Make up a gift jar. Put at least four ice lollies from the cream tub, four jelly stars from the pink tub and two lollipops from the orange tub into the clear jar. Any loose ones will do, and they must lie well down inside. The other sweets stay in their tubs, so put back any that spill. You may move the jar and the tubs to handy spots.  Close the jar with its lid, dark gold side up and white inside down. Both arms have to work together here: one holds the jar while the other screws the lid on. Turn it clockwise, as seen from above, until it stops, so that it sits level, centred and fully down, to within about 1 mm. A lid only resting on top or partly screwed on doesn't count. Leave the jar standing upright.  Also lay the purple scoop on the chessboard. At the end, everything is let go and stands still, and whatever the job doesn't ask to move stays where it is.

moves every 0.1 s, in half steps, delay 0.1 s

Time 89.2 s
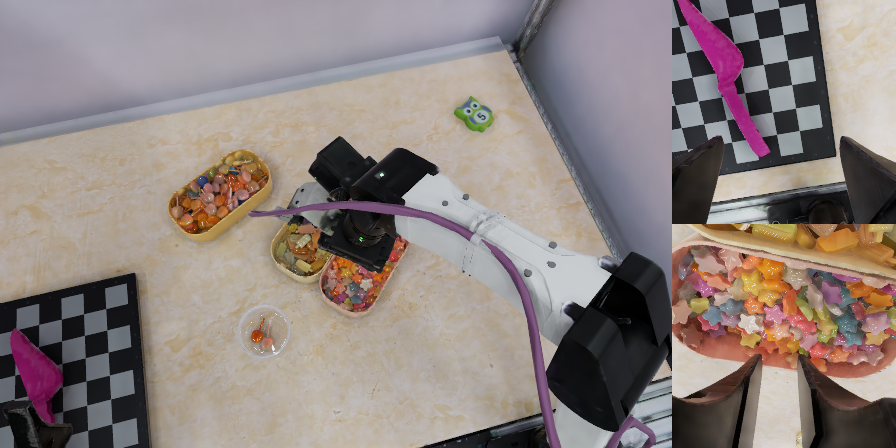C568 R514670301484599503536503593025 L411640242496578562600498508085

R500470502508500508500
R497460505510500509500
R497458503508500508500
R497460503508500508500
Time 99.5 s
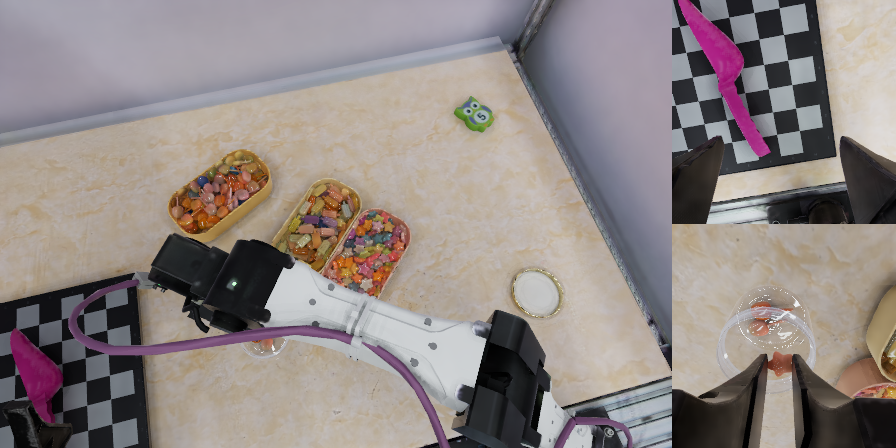C568 R469664277471595511539501592018 L411640242496578562600499508085

R501502496
R503512495
R503514495
R501510496
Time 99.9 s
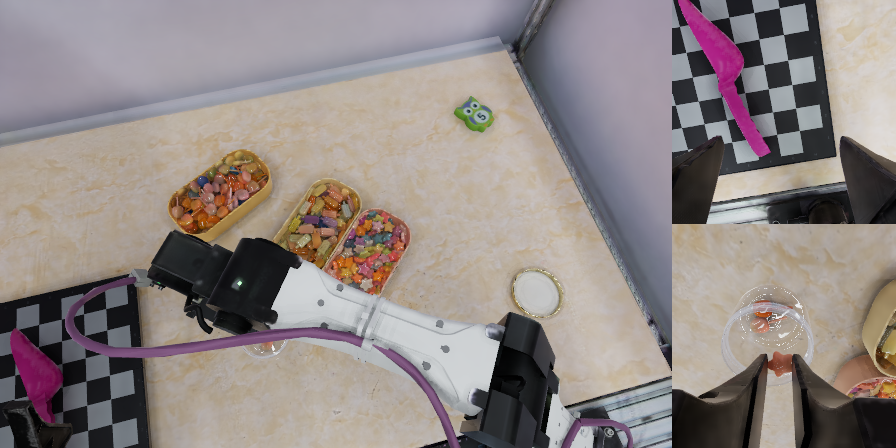C568 R469662277469594512539501592018 L411640242496578562600499508085

R499508498
R499506498
R499506498
R498506500
R498506500
R500506500
R500506500
R500506500
R502510490499498498490
R505514481
R504526483
R503534486
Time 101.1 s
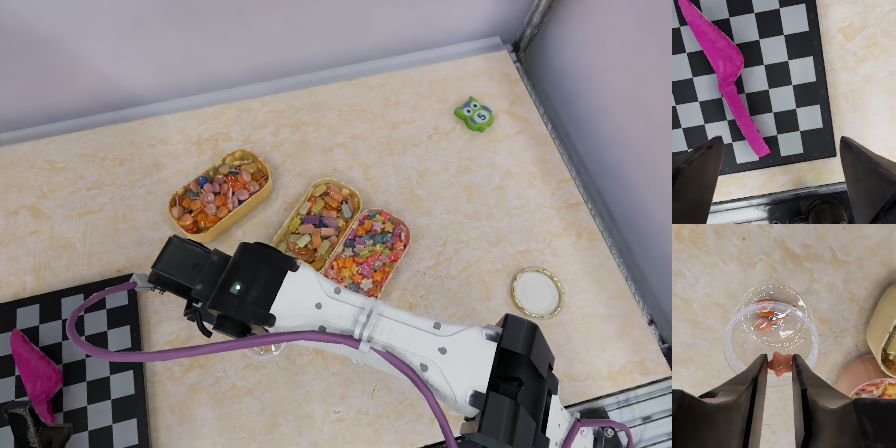C568 R469664276471595511538501593018 L411640242496578562600499508085

R499530496
R495526503
R495520505502500507490
R493506504502500507490
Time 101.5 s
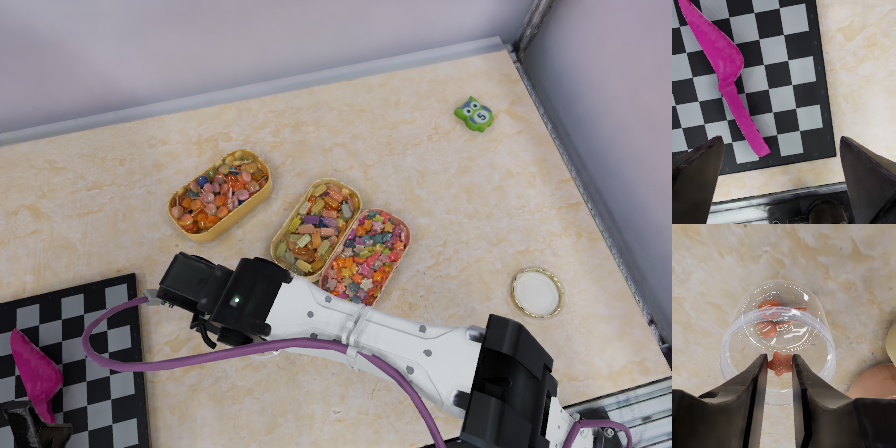C568 R470672274474596510537501593018 L411640242496578562600499508085

R493502504502500507490
R495500505502500507490
R497506503
R501508502
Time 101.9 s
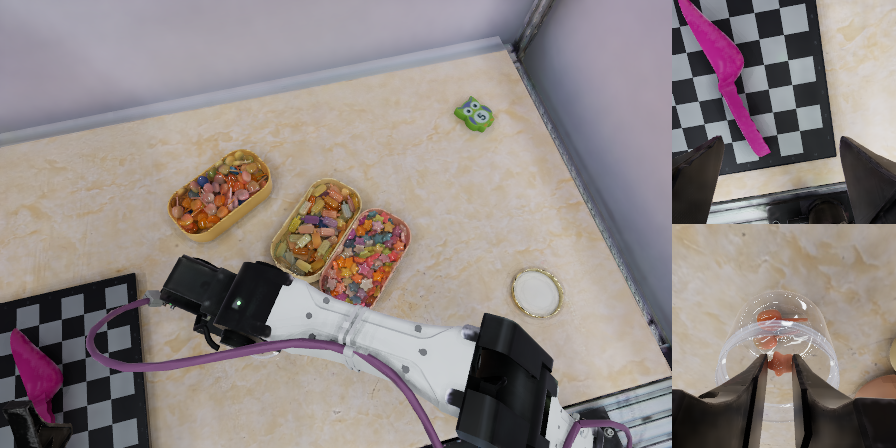C568 R470674274472596510537501593018 L411640242496578562600499508085

R499506504
R499504504
R499498506501500504514
R499492506501500504508
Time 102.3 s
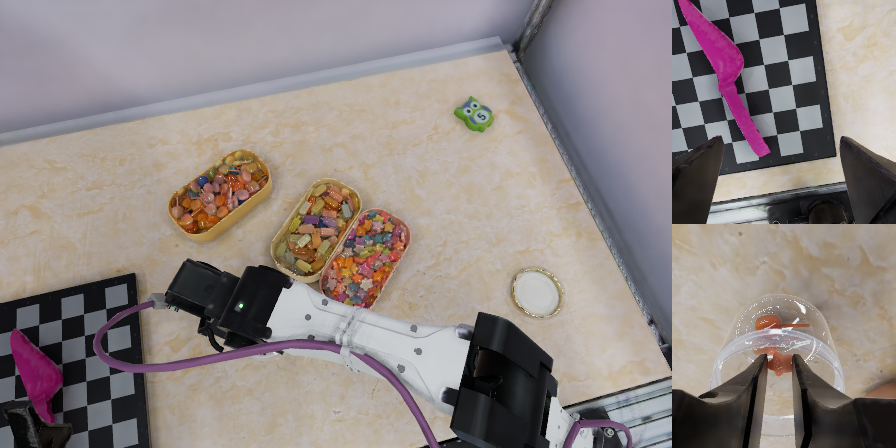C568 R470677274472596510537501593018 L411640242496578562600499508085

R499490504501500502506
R501490504
R501490504
R501490504
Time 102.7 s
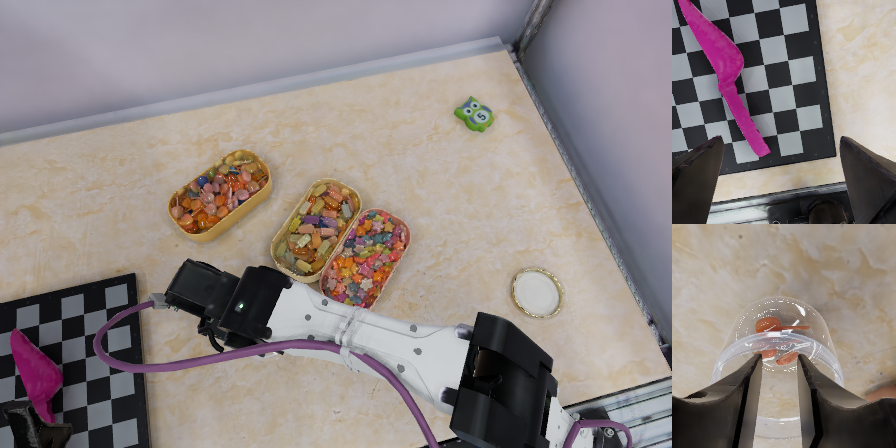C568 R470677274472595510537501593025 L411640242496578562600499508085

R501490504
R501492504
R501492504
R501492502
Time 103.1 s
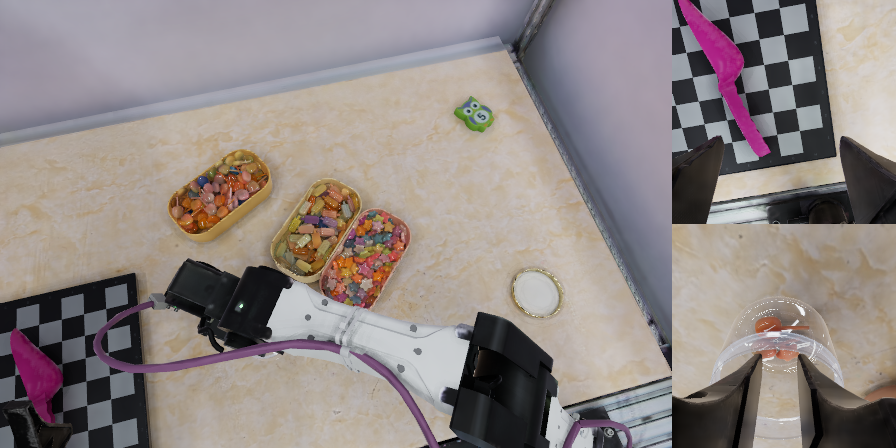C568 R470677274472595510536501593025 L411640242496578562600499508085

R500492502
R500492502
R500492502
R500494500
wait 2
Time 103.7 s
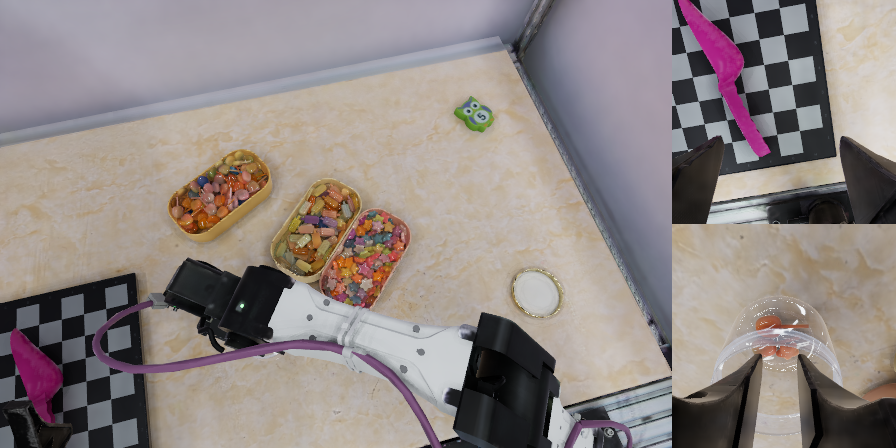C568 R470676274471595511536501593025 L411640242496578562600499508085

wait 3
R500486500
R500470500
R500432498
R498394500
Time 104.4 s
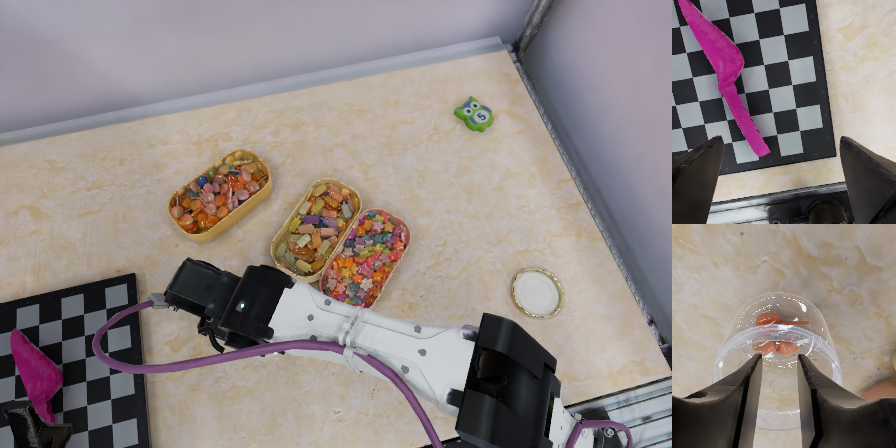C568 R470675274472595510536501593025 L411640242496578562600499508085

R498394501
R507418498
R557462512497496489500
R596486528494492484500
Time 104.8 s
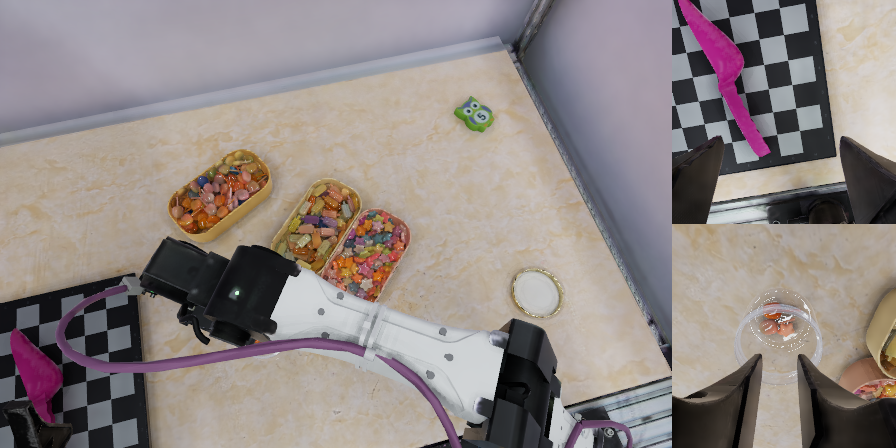C568 R468660275467594512536501593025 L411640242496578562600499508085

R633498547494488482500
R651498566494486484500
R651502572494482484500
R644508566493476486500
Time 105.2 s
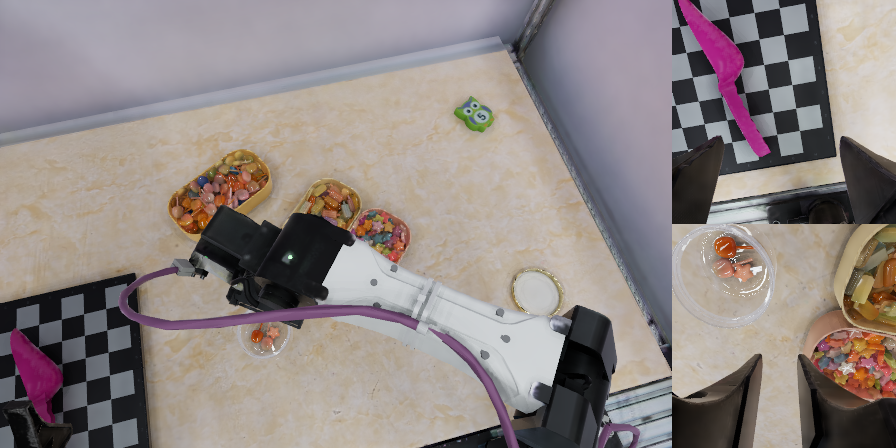C568 R487658283474596510533500594025 L411640242496578562600499508085

R629528552491474485500
R619544542489474485500
R575564523490478489500
R537580509493482494500
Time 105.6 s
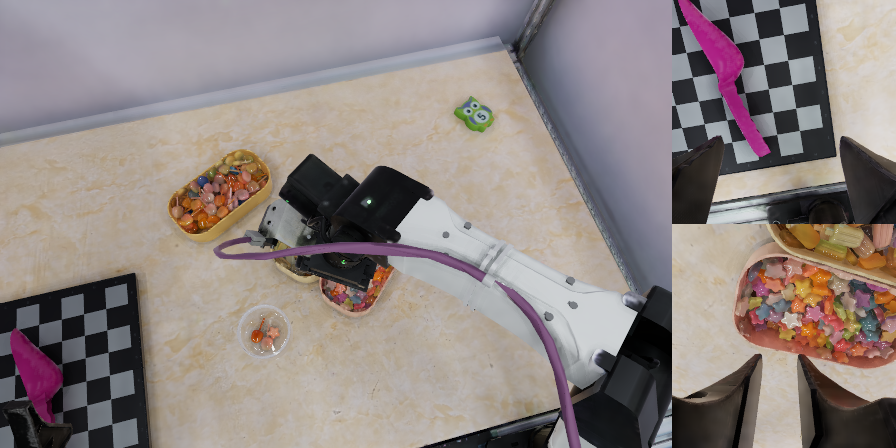C568 R508660293481598506527500596025 L411640242496578562600499508085

R504562499496486499500
R490538498497490503500
R483516502499494506500
R488512499
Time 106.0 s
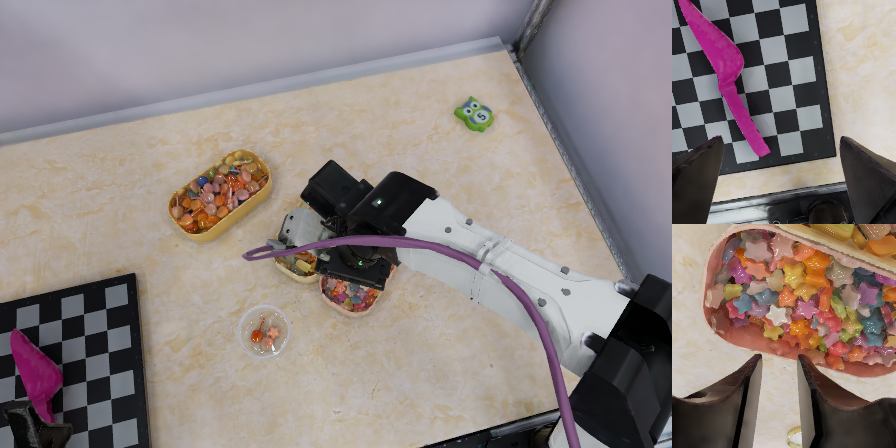C568 R512667294483598504522500597025 L411640242496578562600499508085

R493514494
R496514493
R498512493
R499512494
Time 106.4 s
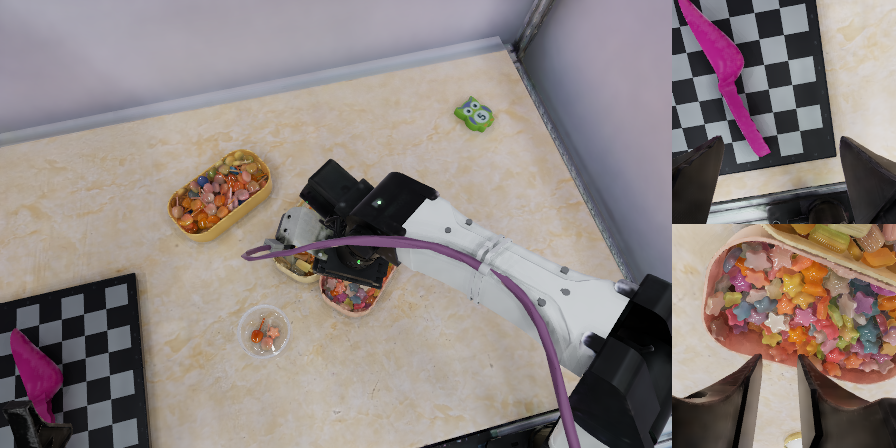C568 R511668295481598504521500598025 L411640242496578562600499508085

R499510496
R501510496
R500510498
R500510498
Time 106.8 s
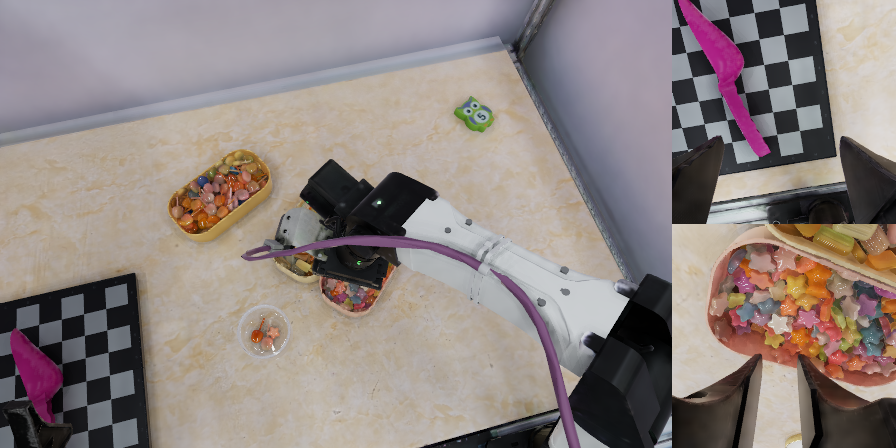C568 R511668294480598503521501598025 L411640242496578562600499508085

R500510498
R500506498
hold
hold
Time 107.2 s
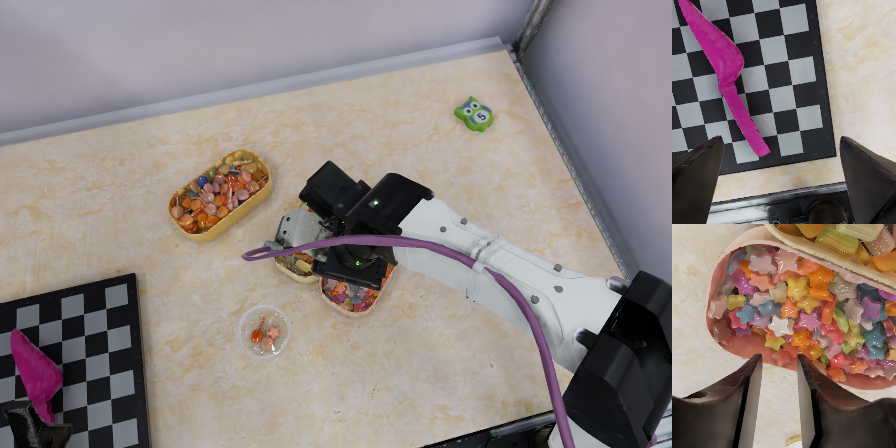C568 R511669294481598502521502598025 L411640242496578562600499508085

hold
R500502498
R499506496
R499512496
R499516498
R496516499
R496518501
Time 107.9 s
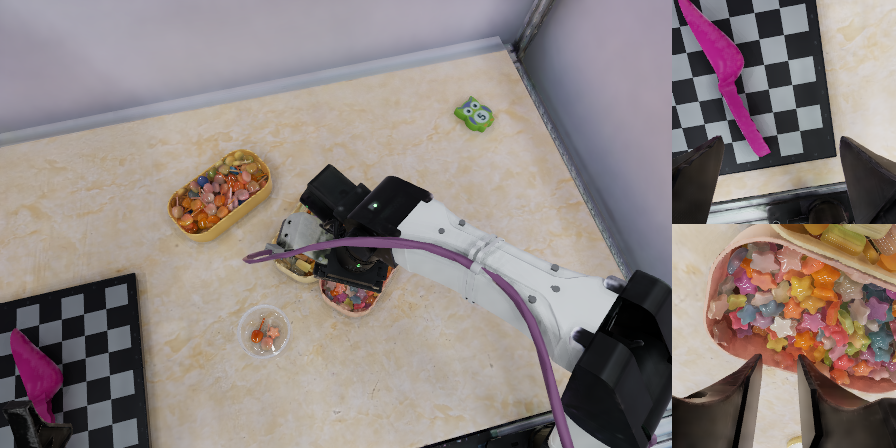C568 R511671293482598501521503598025 L411640242496578562600499508085

R496520501
R495520503
R495520503
R493520502
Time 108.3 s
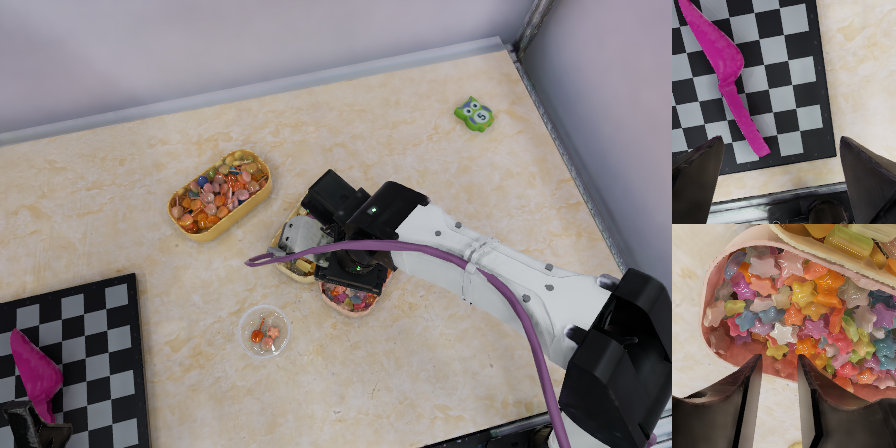C568 R512673293482598501521503598025 L411640242496578562600499508085

R495520503
R495520503
R495520503
R495520503
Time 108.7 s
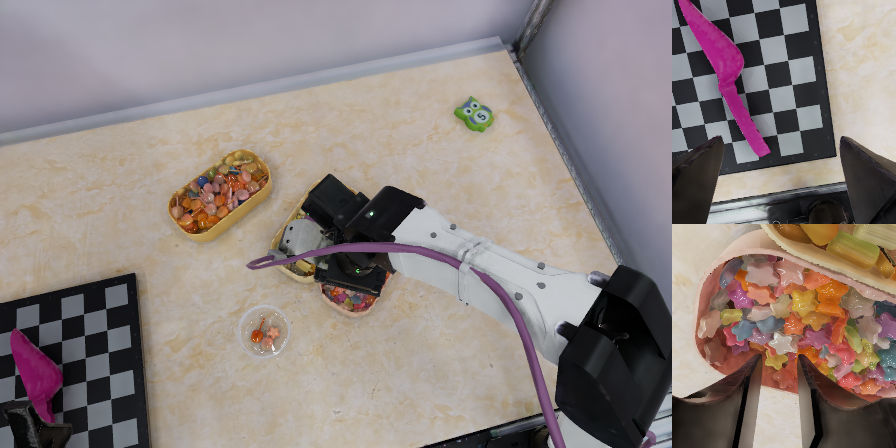C568 R511676293482598501521503598025 L411640242496578562600499508085

R495514503
R495508503
R495502503
R496502501
